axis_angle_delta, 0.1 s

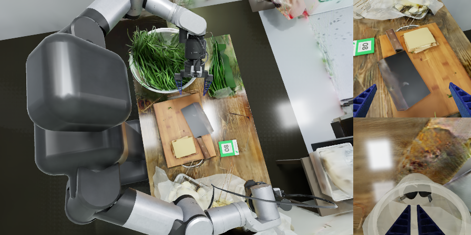R 512 -378 85, 21 -1 -98, -6 -100 0, 11. L 345 108 202, -19 -79 -58, -97 23 -1, 103. Camera 212 -190 1057, 5 23 -97, 98 -19 0

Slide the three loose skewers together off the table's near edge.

right position: 0.0 0.0 1.1; rotation: -0.12 0.96 -0.27 0.1; gripper: 1.0
left position: -0.7 -0.1 -0.6; rotation: 0.89 -0.28 -0.37 3.6; gripper: 6.3
